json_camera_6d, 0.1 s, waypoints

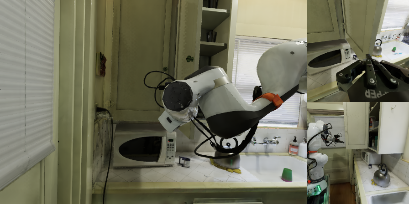R 151 63 649, 29 22 93, 95 5 -31, 0. Camera 540, 6 -100 -5
{"arm": {"position": [0.151, 0.063, 0.649], "rotation": [0.112, -0.975, 0.191, 0.951, 0.050, -0.306], "gripper": 0.000}}

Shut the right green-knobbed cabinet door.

{"arm": {"position": [0.149, 0.054, 0.709], "rotation": [0.144, -0.972, 0.188, 0.932, 0.069, -0.355], "gripper": 0.000}}
